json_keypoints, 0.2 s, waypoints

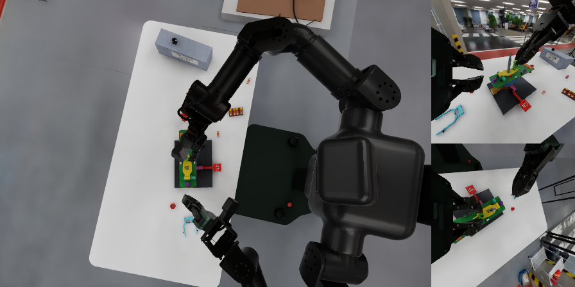R 486 27 163, 17 47 -87, 94 -34 0, 18. L 449 183 168, 66 -39 -65, -63 18 -75, 18. Camera 368 57 1193, 2 -11 -99, -98 -22 1
{"right": {"points": [465.7, -29.4, 267.0, 468.4, 33.7, 163.2, 504.0, 20.8, 163.2]}, "left": {"points": [370.2, 229.5, 246.2, 437.2, 186.7, 154.3, 461.0, 179.8, 182.6]}}

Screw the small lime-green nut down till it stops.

{"right": {"points": [465.4, -29.4, 266.9, 462.3, 35.7, 163.1, 509.4, 18.5, 163.0]}, "left": {"points": [370.3, 229.6, 246.1, 437.4, 186.6, 154.6, 460.9, 179.9, 182.4]}}
